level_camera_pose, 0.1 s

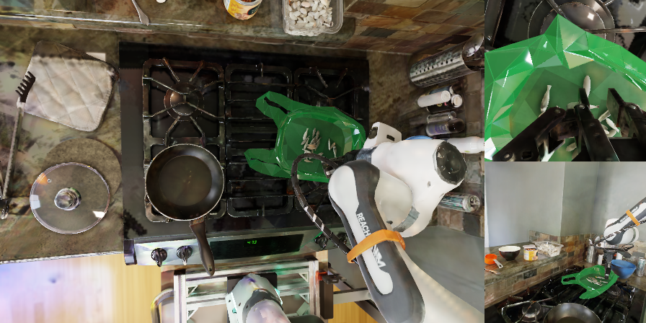R 400 666 -16, -1 100 -2, -92 -2 -39, 26. Camera 770, 21 98 -1, 98 -21 0
R600667246499600498408498461026

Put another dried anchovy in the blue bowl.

R601671246500600500408500461026
